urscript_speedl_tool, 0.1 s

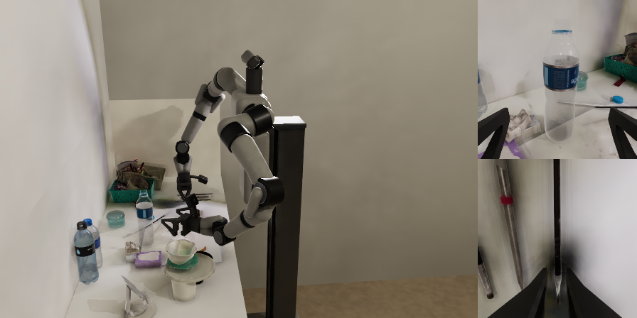R -253 917 1980, 0 100 0, 13 0 -99, 17. L -247 781 1525, -88 -3 48, 48 0 88, 89. Base. Camera 935, 0 34 94, 100 0 0

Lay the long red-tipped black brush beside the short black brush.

speedl(in_tool([0.002, -0.011, 0.000, 0.00, 0.00, 0.00]), a=5) # right
rq_move(204) # right
speedl(in_tool([0.000, 0.000, 0.000, 0.00, 0.00, 0.00]), a=5) # left
rq_move(0) # left
set_base([0.000, 0.000, 0.00])
